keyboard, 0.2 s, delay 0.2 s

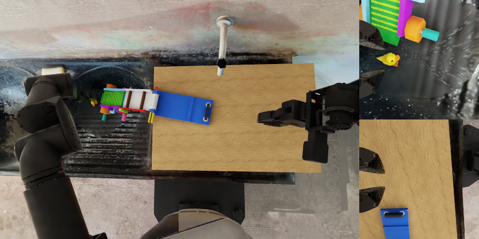R 209 730 78, -41 91 -4, -90 -39 19, 24. L -501 952 215, -2 99 12, -99 0 -16, 39. Camera 890, -9 99 12, 100 9 0

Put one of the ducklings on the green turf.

L> d1 f11 s1 i1 x1
